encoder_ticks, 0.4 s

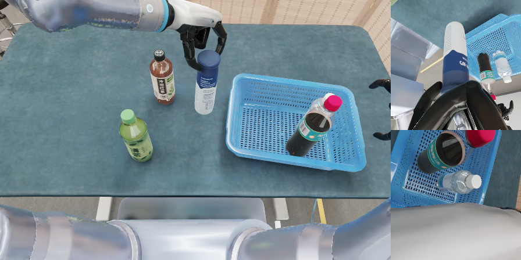R joints 2 -60 1 -97 -94 92 -10, 317 -399 216, 47 32 -83, 83 18 53, 96, tips -16 77 132, -24 158 132, -27 83 82, -42 84 70, -57 82 62. L joints -104 -46 3 -112 37 24 -3, 378 -22 286, -40 -41 -82, 72 -69 -1, 44, tips 17 94 119, 34 132 135, 32 80 79, 45 82 66, 61 82 59. Camera -12 -8 666, 51 1 -86, 4 -100 1
2070,1366,2062,947,984,3089,1936,96,-16,77,132,-24,158,132,-27,83,82,-42,84,70,-57,82,62,870,1522,2078,769,2471,2318,2008,44,17,94,119,34,132,135,32,80,79,45,82,66,61,82,59

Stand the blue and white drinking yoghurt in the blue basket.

2070,1366,2062,947,984,3089,1936,96,-16,77,132,-24,158,132,-27,83,82,-42,84,70,-57,82,62,728,1435,2109,827,2348,2322,2027,0,17,94,119,34,132,135,32,80,79,45,82,66,61,82,59
